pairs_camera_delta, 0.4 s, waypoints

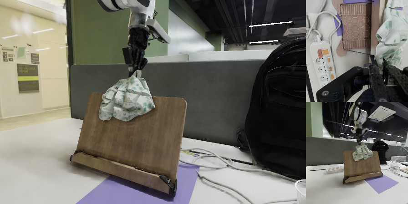R -73 -97 655, -13 99 -11, -49 -16 -86, 10. Camera 315, 2 -99 -13

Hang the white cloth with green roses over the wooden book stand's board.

position x=+22 y=+29 z=+42 rotation rx=-0.7 ry=-1.8 rz=+1.8 grip=-10
